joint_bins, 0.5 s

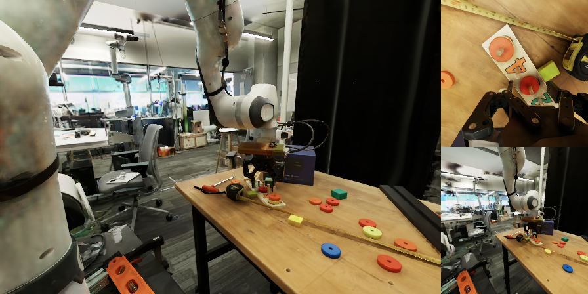R joints 7 30 1 -119 -1 150 -16, 587 90 27, 0 0 -100, -43 90 0, 61. Camera 57 -307 315, 64 74 -21, 76 -65 -3

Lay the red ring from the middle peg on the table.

128 128 128 128 128 128 128 67
